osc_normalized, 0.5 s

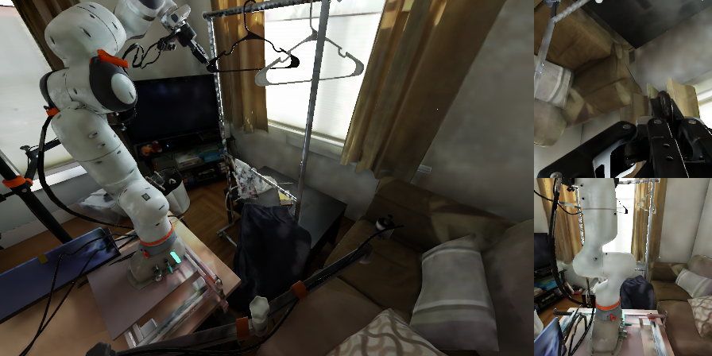R 476 177 981, 44 -38 -82, 66 75 1, 8. Camera -76 -652 1068, 61 55 -57, 67 -74 0

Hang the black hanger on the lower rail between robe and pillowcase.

[0.002, 0.001, 0.083, 0.004, 0.000, 0.001, 1.00]
